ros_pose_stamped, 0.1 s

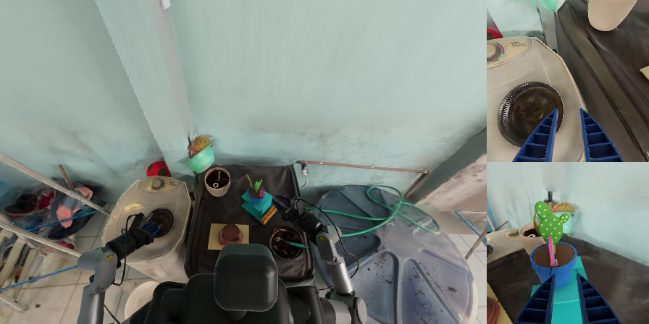R 457 -182 214, 72 68 -14, 69 -72 1, 25. L 335 410 142, 74 -32 -59, -38 -93 2, 26. Camera -51 -15 1063, 67 0 -75, 2 -100 1
right_pose: {position: {x: 0.4567, y: -0.1817, z: 0.2141}, orientation: {x: -0.700, y: -0.284, z: -0.610, w: 0.241}}
right_gripper: {position: 0.0254}
left_pose: {position: {x: 0.3354, y: 0.4099, z: 0.1424}, orientation: {x: 0.875, y: -0.167, z: 0.443, w: 0.098}}
left_gripper: {position: 0.0261}

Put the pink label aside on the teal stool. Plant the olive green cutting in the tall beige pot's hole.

right_pose: {position: {x: 0.4578, y: -0.1675, z: 0.2191}, orientation: {x: -0.690, y: -0.298, z: -0.608, w: 0.255}}
right_gripper: {position: 0.0247}
left_pose: {position: {x: 0.3355, y: 0.4098, z: 0.1425}, orientation: {x: 0.875, y: -0.167, z: 0.443, w: 0.099}}
left_gripper: {position: 0.0250}
